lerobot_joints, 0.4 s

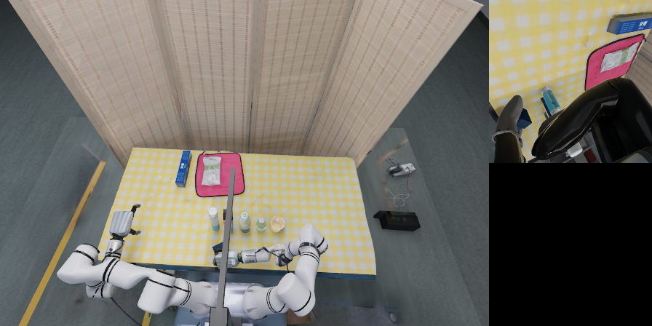R joints 57 -98 0 -83 -128 42 -54, 217 60 71, 41 23 -88, -50 87 0, 54, tips -16 92 127, -25 137 137, -30 87 92, -42 91 72, -59 88 68. L joints -17 -55 22 -101 77 105 -1, 297 436 273, 46 -44 -77, 88 10 47, 100, tips 11 66 139, 22 155 138, 32 82 94, 39 80 74, 53 87 60. Camera -103 -29 1418, 54 1 -84, 6 -100 3
{"right_j1.pos": 57.0, "right_j2.pos": -98.4, "right_j3.pos": 0.2, "right_j4.pos": -83.3, "right_j5.pos": -128.4, "right_j6.pos": 41.9, "right_j7.pos": -53.6, "right_grip.pos": 52, "right_thumb_x.pos": -15.6, "right_thumb_y.pos": 91.7, "right_thumb_z.pos": 127.1, "right_index_x.pos": -25.4, "right_index_y.pos": 136.8, "right_index_z.pos": 137.1, "right_middle_x.pos": -29.9, "right_middle_y.pos": 86.7, "right_middle_z.pos": 92.1, "right_ring_x.pos": -41.7, "right_ring_y.pos": 91.5, "right_ring_z.pos": 71.5, "right_little_x.pos": -59.0, "right_little_y.pos": 88.1, "right_little_z.pos": 68.2, "left_j1.pos": -17.2, "left_j2.pos": -55.4, "left_j3.pos": 22.4, "left_j4.pos": -100.7, "left_j5.pos": 76.7, "left_j6.pos": 105.1, "left_j7.pos": -0.9, "left_grip.pos": 96, "left_thumb_x.pos": 10.9, "left_thumb_y.pos": 65.8, "left_thumb_z.pos": 138.8, "left_index_x.pos": 21.8, "left_index_y.pos": 155.4, "left_index_z.pos": 138.2, "left_middle_x.pos": 31.9, "left_middle_y.pos": 81.5, "left_middle_z.pos": 94.0, "left_ring_x.pos": 38.8, "left_ring_y.pos": 80.3, "left_ring_z.pos": 74.0, "left_little_x.pos": 53.1, "left_little_y.pos": 87.1, "left_little_z.pos": 59.7}

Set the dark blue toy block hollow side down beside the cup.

{"right_j1.pos": 42.9, "right_j2.pos": -86.5, "right_j3.pos": 10.6, "right_j4.pos": -111.1, "right_j5.pos": -113.7, "right_j6.pos": 21.7, "right_j7.pos": -68.8, "right_grip.pos": 28, "right_thumb_x.pos": -15.6, "right_thumb_y.pos": 91.6, "right_thumb_z.pos": 127.2, "right_index_x.pos": -25.4, "right_index_y.pos": 136.7, "right_index_z.pos": 137.1, "right_middle_x.pos": -29.9, "right_middle_y.pos": 86.7, "right_middle_z.pos": 92.0, "right_ring_x.pos": -41.7, "right_ring_y.pos": 91.5, "right_ring_z.pos": 71.5, "right_little_x.pos": -59.0, "right_little_y.pos": 88.1, "right_little_z.pos": 68.2, "left_j1.pos": -17.2, "left_j2.pos": -55.4, "left_j3.pos": 22.4, "left_j4.pos": -100.7, "left_j5.pos": 76.7, "left_j6.pos": 105.1, "left_j7.pos": -0.9, "left_grip.pos": 99, "left_thumb_x.pos": 10.9, "left_thumb_y.pos": 66.3, "left_thumb_z.pos": 138.6, "left_index_x.pos": 21.9, "left_index_y.pos": 155.0, "left_index_z.pos": 138.3, "left_middle_x.pos": 31.9, "left_middle_y.pos": 81.5, "left_middle_z.pos": 93.9, "left_ring_x.pos": 38.8, "left_ring_y.pos": 80.3, "left_ring_z.pos": 74.0, "left_little_x.pos": 53.1, "left_little_y.pos": 87.1, "left_little_z.pos": 59.8}
